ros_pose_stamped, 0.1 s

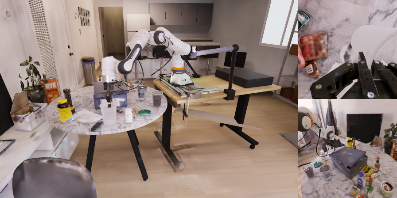R 700 363 108, 7 26 -96, 24 93 27, 7. Camera 779 1530 635, -28 -88 -39, -95 30 0
pose: {position: {x: 0.6999, y: 0.3625, z: 0.1082}, orientation: {x: 0.126, y: 0.983, z: 0.134, w: 0.017}}
gripper: {position: 0.0072}

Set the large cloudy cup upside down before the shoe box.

pose: {position: {x: 0.6966, y: 0.3651, z: 0.1233}, orientation: {x: 0.130, y: 0.977, z: 0.170, w: 0.020}}
